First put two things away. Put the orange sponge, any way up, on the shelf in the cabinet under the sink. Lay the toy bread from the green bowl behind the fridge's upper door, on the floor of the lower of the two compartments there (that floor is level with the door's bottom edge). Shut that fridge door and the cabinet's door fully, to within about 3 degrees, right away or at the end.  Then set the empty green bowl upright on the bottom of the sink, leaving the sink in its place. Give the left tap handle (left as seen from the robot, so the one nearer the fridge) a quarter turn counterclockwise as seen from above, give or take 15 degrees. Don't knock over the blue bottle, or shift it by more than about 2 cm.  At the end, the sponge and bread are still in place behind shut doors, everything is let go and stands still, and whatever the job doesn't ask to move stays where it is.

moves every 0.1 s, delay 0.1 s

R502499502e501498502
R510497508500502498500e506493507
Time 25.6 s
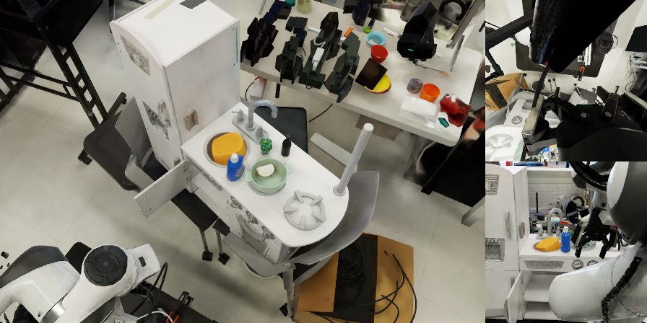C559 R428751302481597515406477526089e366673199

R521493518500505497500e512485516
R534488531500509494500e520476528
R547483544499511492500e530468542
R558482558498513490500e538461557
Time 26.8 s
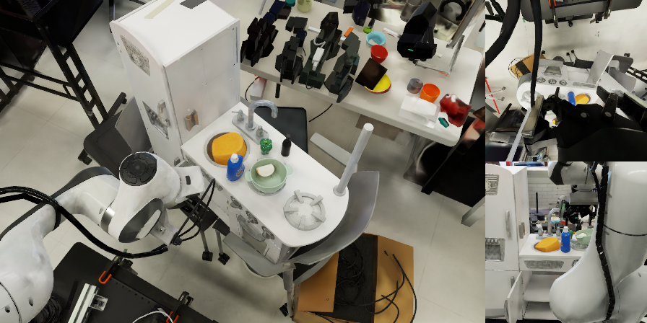C559 R467747361515596525417499555089e392656248

R532521596505507491500e528518583
R527525607508507490500e526526587
R520533610509506491500e523533590
R513538606509504492500e519539586
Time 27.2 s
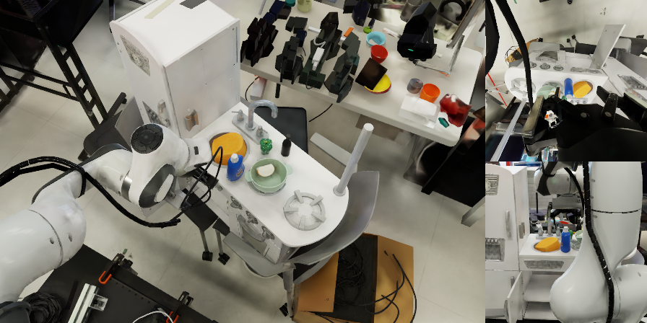C559 R472753384523593530420501560089e398659268

R509538594508503493500e515540576
R507533579507503494500e511538563
R506525562506502495500e508533548
R506514544505502496500e505524532
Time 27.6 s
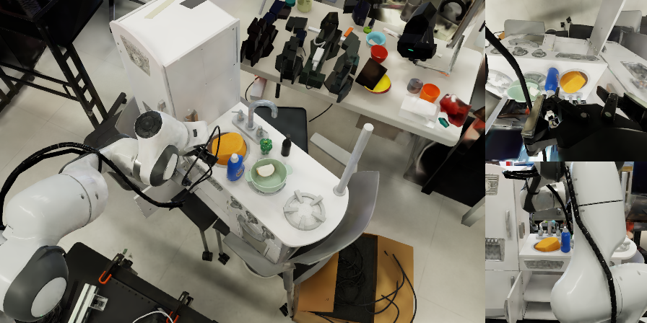C559 R471766410528589536421500562089e402669289

R506504527504501497500e503514518
R507497515502501497500
R507493509
R506493506
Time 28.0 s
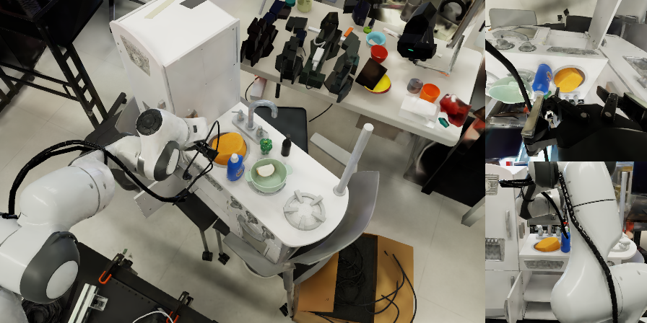C559 R471769417530587538422499562089e403674295

R505494505
R504496504
R503497504
R502499503
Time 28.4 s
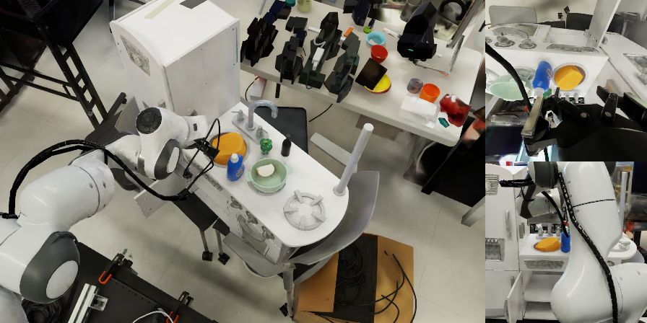C559 R472768418531587539422500563089e403674295

R501500502
hold
hold
hold
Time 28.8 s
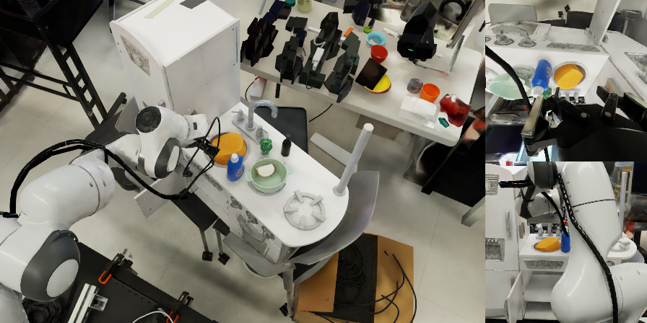C559 R472768419532586539422501563089e403674296

hold
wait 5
R505508509499498501465
R511517520498497501465
R515526530497496501468
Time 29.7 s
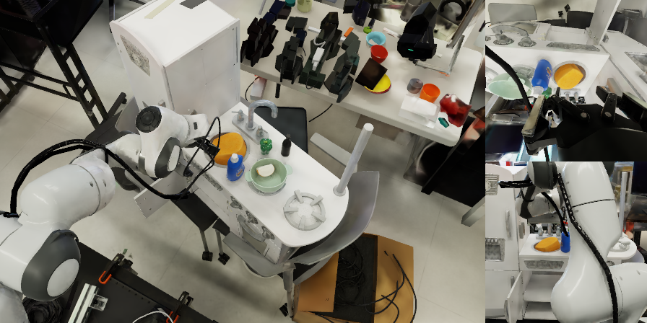C559 R473768420532587539422501563081e404676297

R519532537497495501460
R520534541497494502460
R520534543497493502465
R519535542498494503460
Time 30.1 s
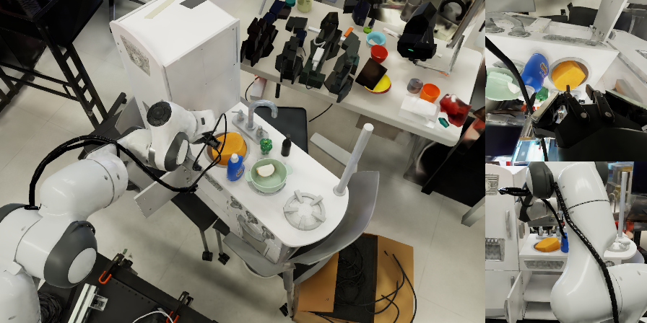C559 R478778429532588536420505559034e408686306

R516534540499494504467
R512531534500495504478
R508528528501496504487
R504524522502497505500
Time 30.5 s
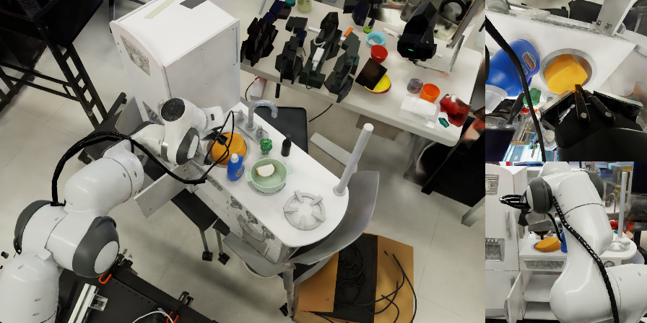C559 R482787437530589535418505556001e413698313

R501521517502497505500
R500515512502497505500
R500512508502498504500
R500510506502498504500
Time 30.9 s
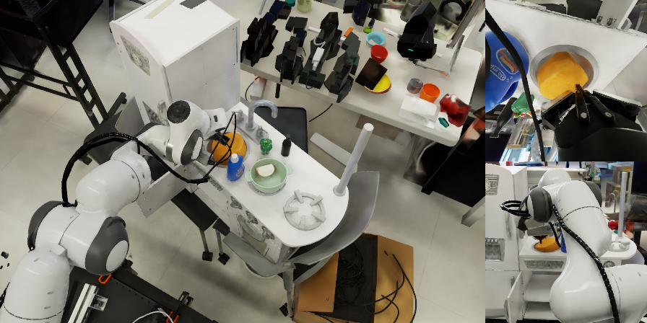C559 R482792440528589536417503556000e415704315

R499507505502498503500
R499509504501498503500
R499511503501498503500
R499510503501498503500
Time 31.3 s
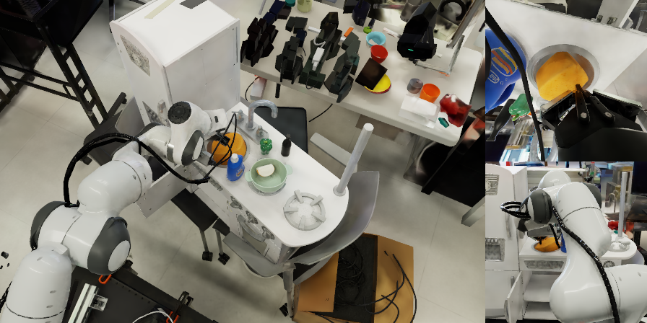C559 R482794441528589536417503556000e415706316

R499512503501498503500
R499514502502498503500
R499514502502498503500
R499512502502498503500
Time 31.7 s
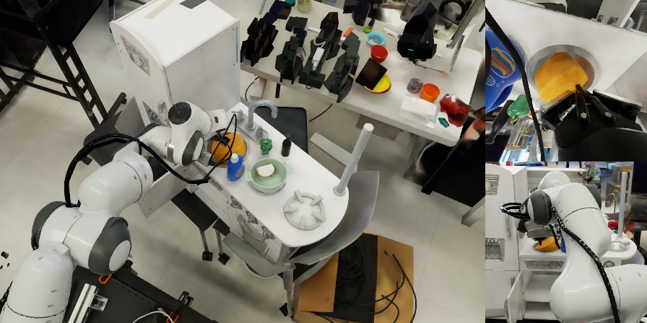C559 R482795441528589536417503556000e415706316

R499511502502498503500
R499511502502498503500
R499511502502498503500
R499511502502498503500
R500510501501499503500
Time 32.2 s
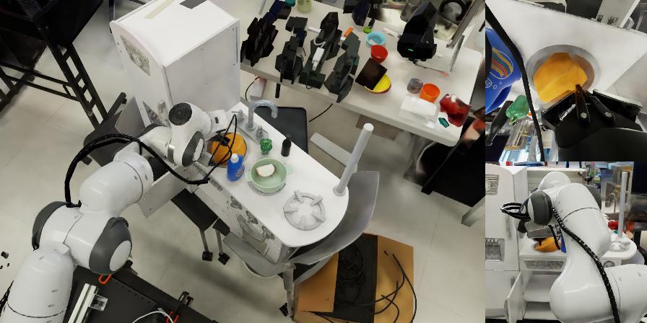C559 R482795442527589538416502555000e416707316

R500509500
R500507499
R500505498
R500503498
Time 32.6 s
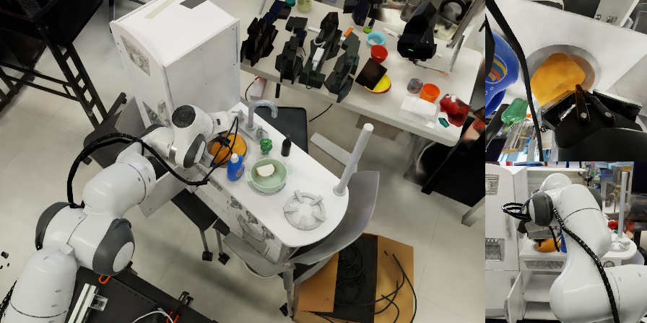C559 R482797442525589539416499554000e417708316

R501502497
R501502497
R501502497
R501501497
R501501497
R501500497
R501500497
R501500497
R501500497
R500500497
R500500497
R500500498
R500500498
R501492498
R502485498
R508467494496498496500
R514450491494496493500
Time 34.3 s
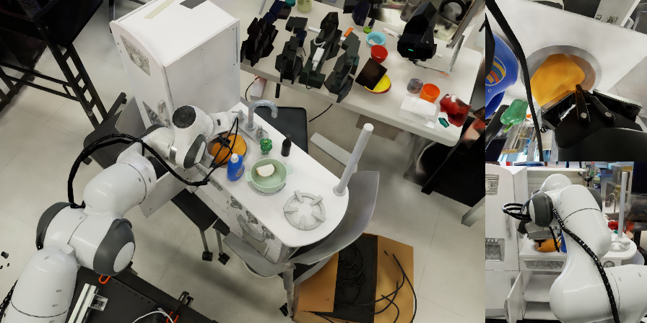C559 R482797442524589538416500554000e417708316

R523437485491492490500
R529429480489488488500
R532440480488487488500
R531454482489487490500
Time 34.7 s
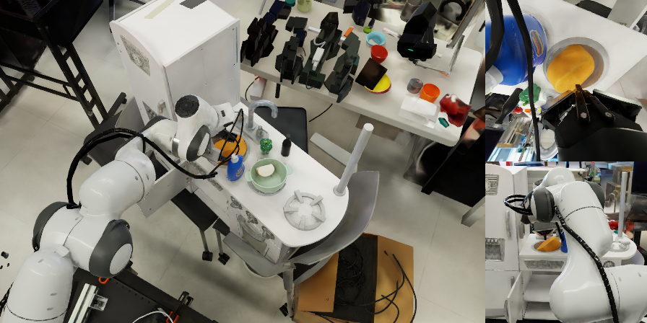C559 R489786437528590532412511546000e417704314

R528468487491489491500
R524478492493491492500
R519483496494493492500
R516485501495494493500
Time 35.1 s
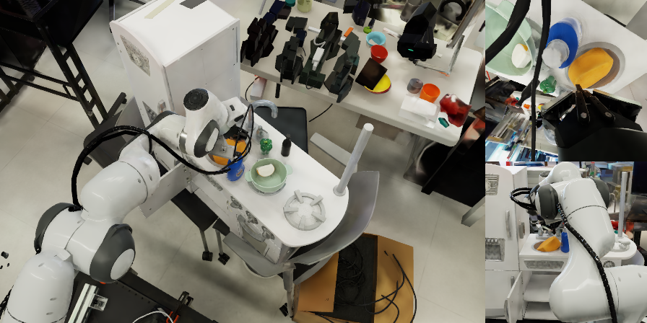C559 R498781431530592526409520535000e420703312

R513485503497495494500
R513484505498496494500
R513484505498497494500
R512483505498497494500
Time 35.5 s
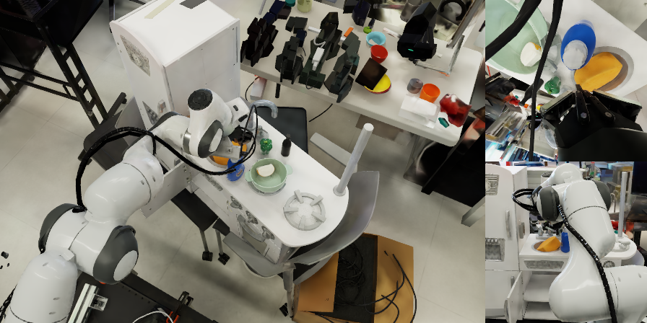C559 R501782429532592523408524529000e421704312

R512483505498497494500
R510482505499497495500
R508482506500498495500
R506481507500499495500
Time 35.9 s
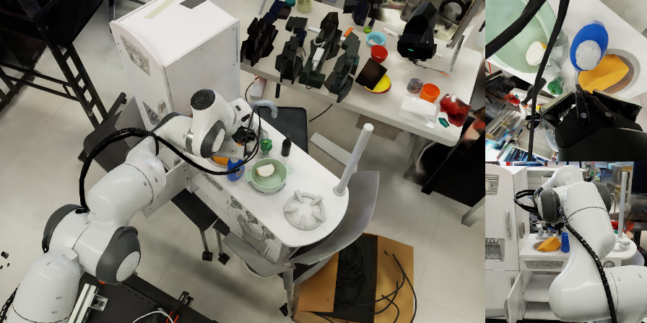C559 R503782428532592522407526526000e422706312

R504481508500499496500
R503481508501500496500
R503481508501500496500
R501484507501500497500
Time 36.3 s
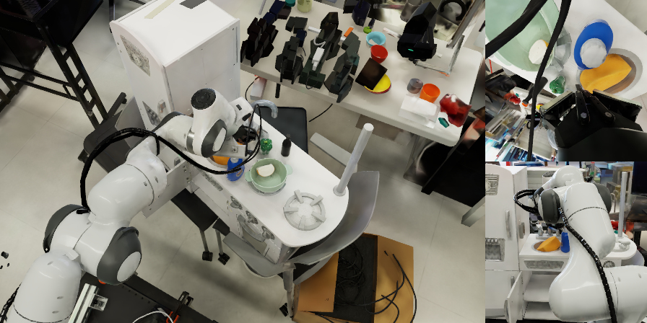C559 R505780429534591522408528525000e422706312

R499490505
R498495503
hold
hold
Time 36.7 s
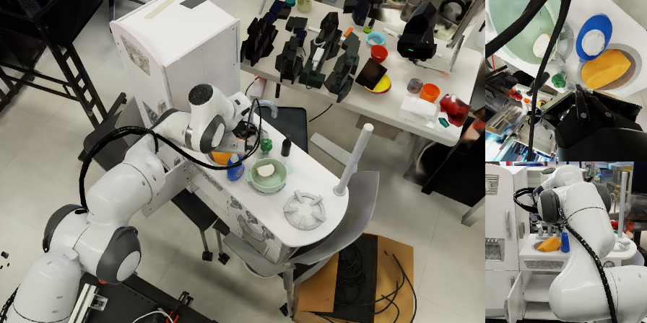C559 R505777430535591523408530525000e422706313

R501502499
R501501499
hold
hold
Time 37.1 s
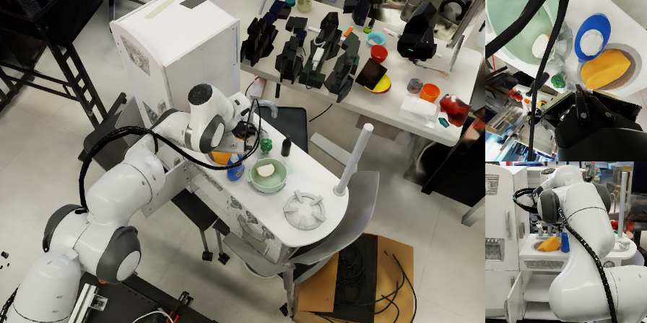C559 R505778430536591522408530526000e422707313

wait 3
R506513501
R512526501
R514535502
R516540504
R512535506
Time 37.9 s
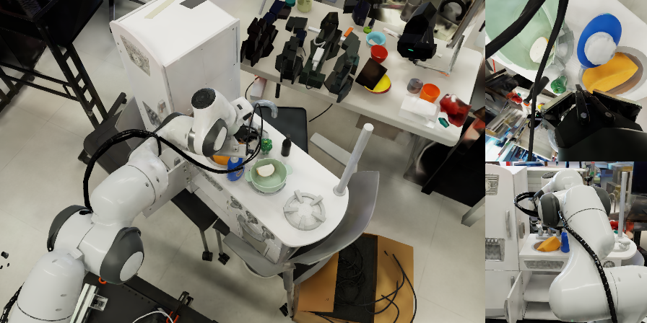C559 R507786428535592520408530526000e423711314

R508529508503499499500
R501516509503499499500
R496504510503499499500
R492493510503499499500
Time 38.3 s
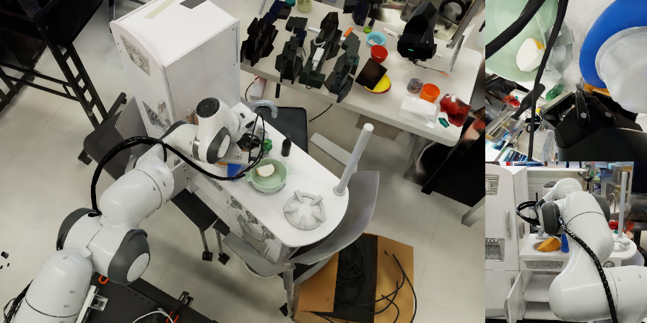C559 R508794429535592520408530526000e424716315

R488488510503499499500
R486486509504502500500
R485484507505505501500
R485483505506509503500
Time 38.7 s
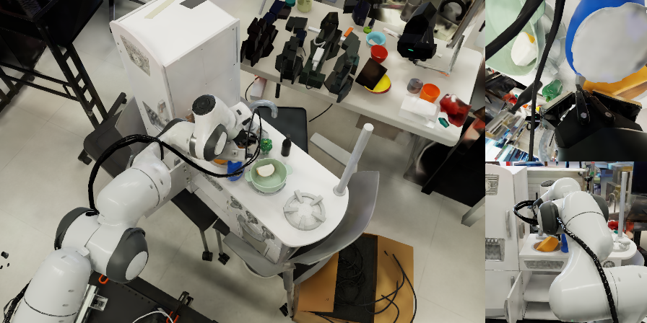C559 R505791432536591522409529528000e423715315

R485483502507511504500
R484484501507513505500
R482484499508515506500
R480485499509516507500
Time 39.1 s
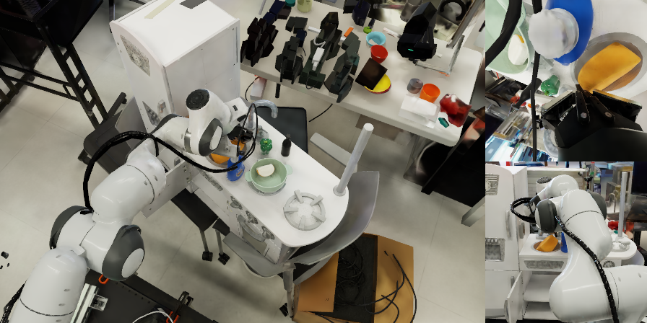C559 R502786435537590523412525541000e421713316

R479486499509516508500
R478487499509516508500
R479488499509516508500
R481491498508512507500
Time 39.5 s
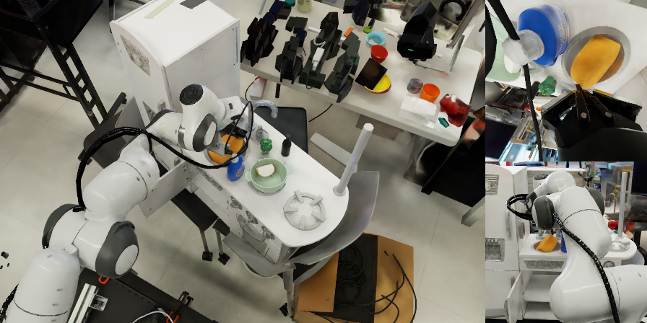C559 R498782436536590524419518555000e419710316

R483493498506509506500
R485495497505506505500
R485495497505505505500
R488497497504503504500
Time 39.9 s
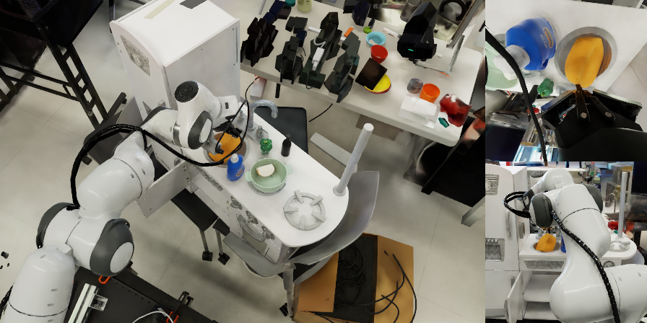C559 R494780437535590525424511564000e417708316

R490498496503501503500
R492499495502501503500
R494499495502500503500
R494499496502500503500
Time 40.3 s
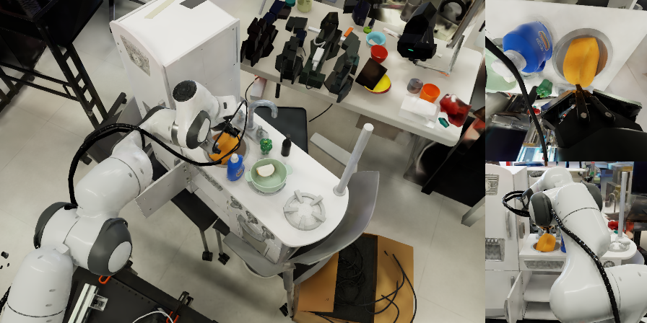C559 R493780437534590525425510565000e416706316

R494499496502500503500
R494501494
R495505493
R497508493
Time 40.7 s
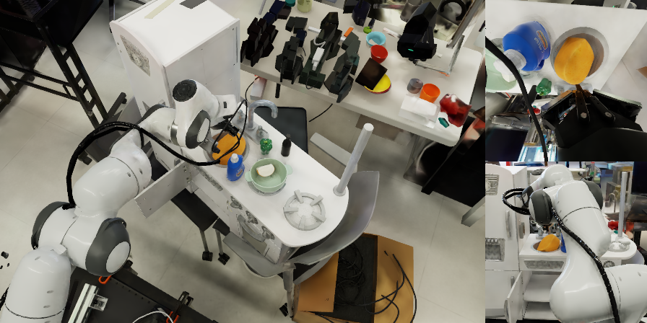C559 R492777438533590528425507566000e416705315

R498508495
R500506498
R500503500
hold
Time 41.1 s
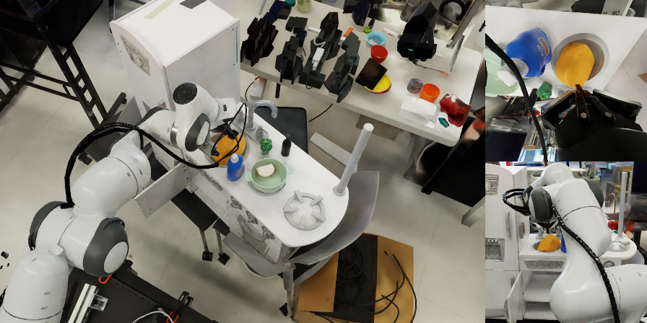C559 R491779436532591527425507566000e415703314

R501499502
R501499502
R501499502
R501499502
R501499502
R501499502
R501499502
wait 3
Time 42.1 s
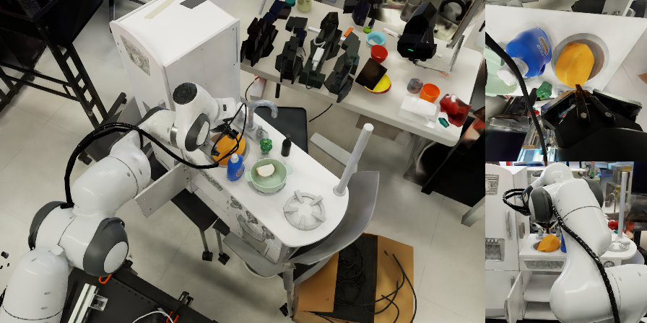C559 R491779436532591527425507565000e415703314

hold
R501502500
R501502500
R501503497499494502540
R502503495497487505540
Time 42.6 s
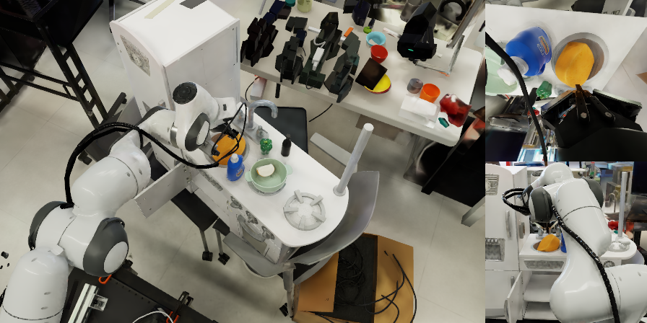C559 R491779436532591527424507565001e416703314

R503503492496482508540
R504502490496480510540
R505505491496479510540
R504509494496479510540
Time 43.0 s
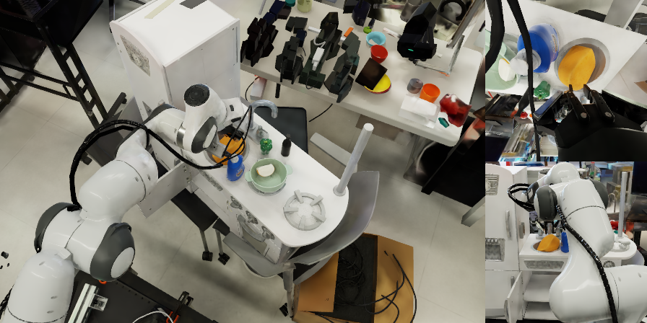C559 R493780433520594528413504548042e420705313

R503521500497484508540
R503530507498489506537
R503534511499493504527
R503535513500496503517
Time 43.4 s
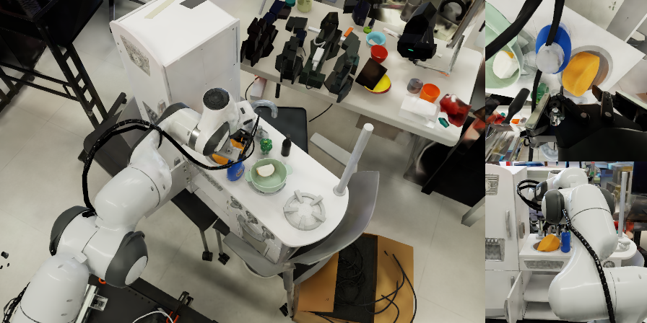C559 R494786432510596527407500536082e425711313

R503529512501498502507
R504523510
R498509509501501501500
R492498509502503501500
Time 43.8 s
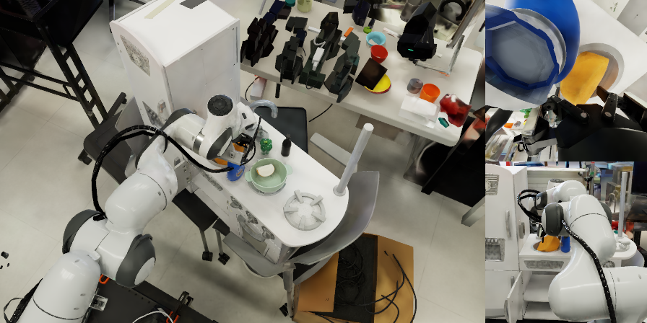C559 R494795435509596527406499534089e426720315

R487490509502504500500
R483486509503506500500
R481485509503507499500
R481486505502508499500
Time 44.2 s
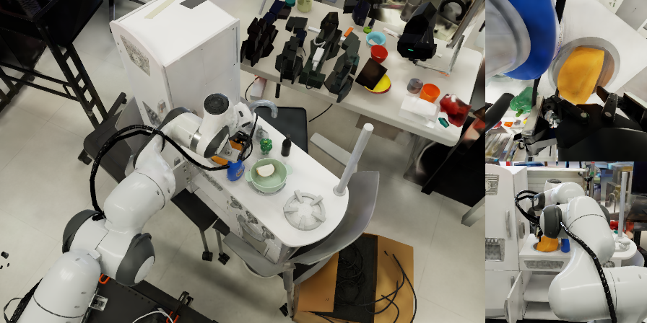C559 R491793439510595530407499536089e425721316

R486490499501507499500
R491487495500509499500
R493485492500511499500
R495481491500513500500
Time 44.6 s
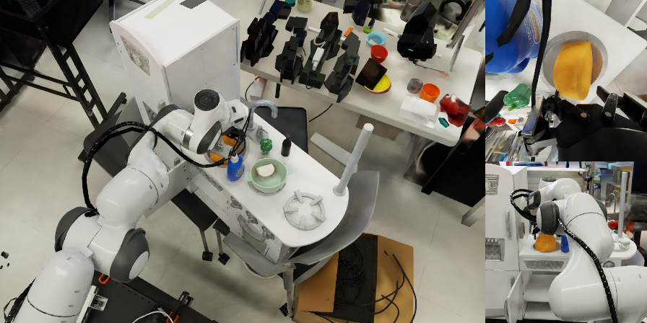C559 R487789442513594532409498542089e422716316

R496478491500514500500
R497483490500511500500
R498490490499507500500
R499496490499505500500
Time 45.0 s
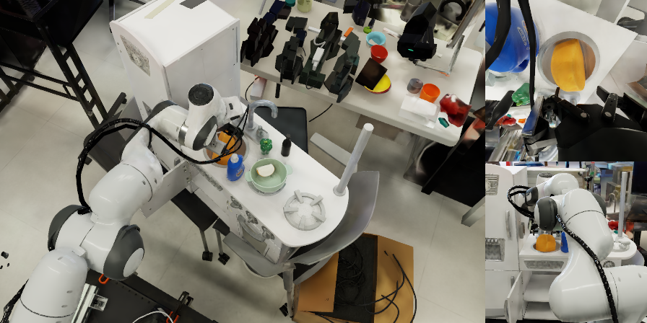C559 R486784442515594532413497550089e421713316

R500499490499504499500
R499500491499503499500
R499499492499503499500
R498500492
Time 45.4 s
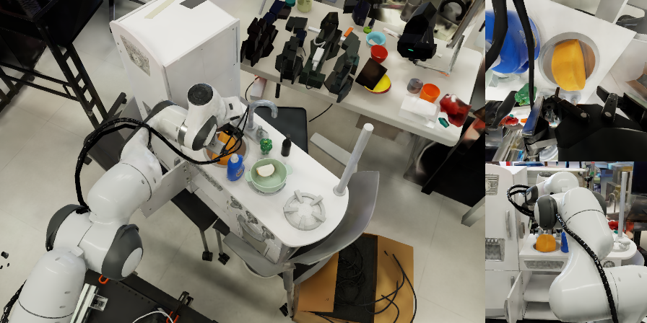C559 R487783441516593532414497552089e420711315

R498503492
R498506494
R499507496
R500505498
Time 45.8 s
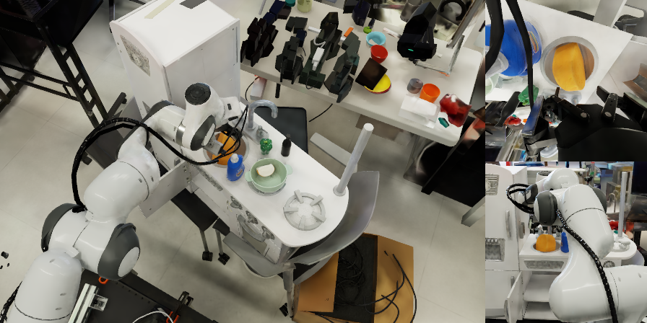C559 R486783439517594530415498553089e420708315

R501502500
hold
R501499502
R501499502
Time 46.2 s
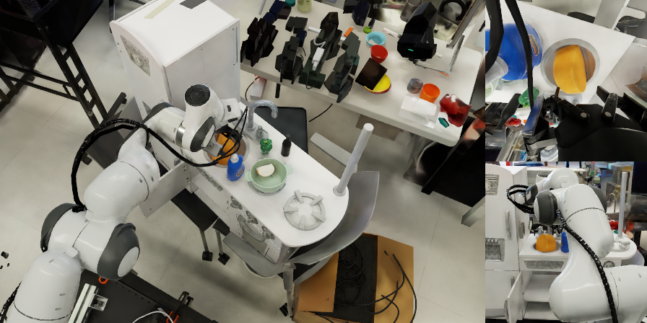C559 R486784439517594530415498553089e420708315

R501499502
R501499502
R501499502
R501499502
R501499502
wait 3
R500502501
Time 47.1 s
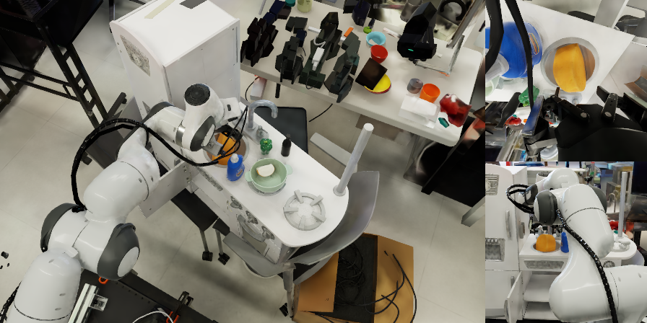C559 R486783439517594530415498553089e420708314

R500503500
R500503500
R502503497499492501500
R504504494498485502500
R504510491497481502500
R502515489497479503500
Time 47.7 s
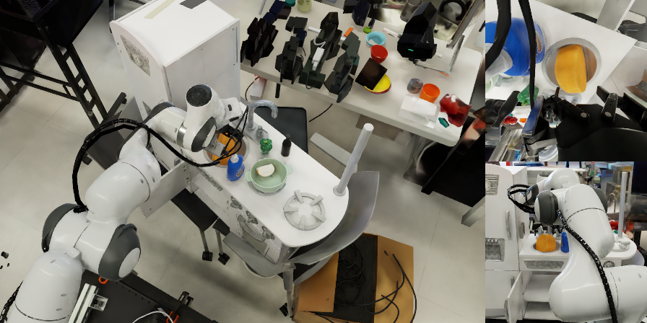C559 R487784438515594530411500546089e421708314

R498518491498482503500
R494518494499485503500
R492516496499488503500
R491511497499491503500
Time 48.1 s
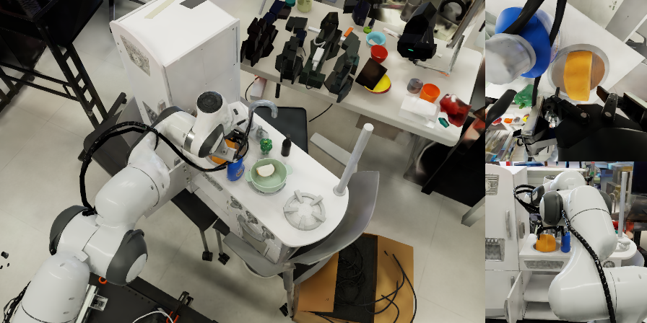C559 R488789435510595529405500532089e424710313

R491509498500492503500
R492507497500493503500
R492508496500493503500
R493509496500493503500
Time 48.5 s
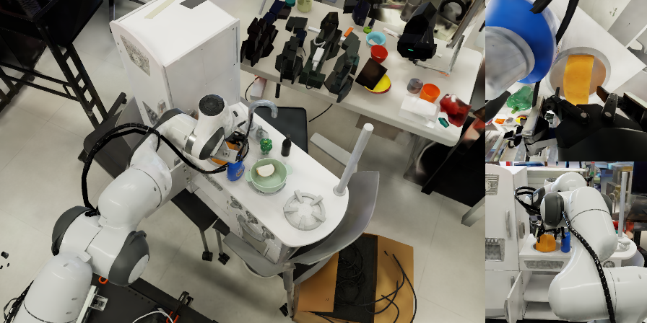C559 R487793435508595529403500525089e425711313

R492510495500493503500
R492508496500494503500
R493505496500495503500
R493502497500497503500
